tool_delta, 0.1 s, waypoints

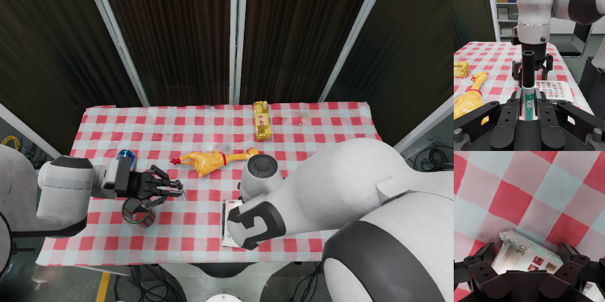R 79 857 255, -1 100 -1, 47 0 -88, 85. L -149 712 268, 94 34 1, 1 0 -100, 15. Camera 867, 0 87 49, 100 0 0

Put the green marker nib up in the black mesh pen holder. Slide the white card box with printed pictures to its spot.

R491498500500499500501 L501500500500501500485
